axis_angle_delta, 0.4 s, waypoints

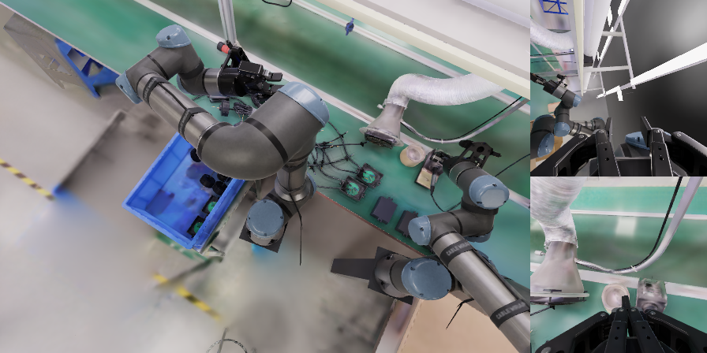R 436 -249 362, 67 4 -74, 0 -100 -5, 0. L 295 326 675, 3 -93 37, -9 36 93, 44. Camera -112 215 1239, 28 11 -96, 35 -94 0

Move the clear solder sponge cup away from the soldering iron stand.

right position: 0.1 0.0 0.0; rotation: -0.14 -0.13 -0.98 0.1; gripper: 3.2
left position: 0.0 0.0 0.0; gripper: 4.4
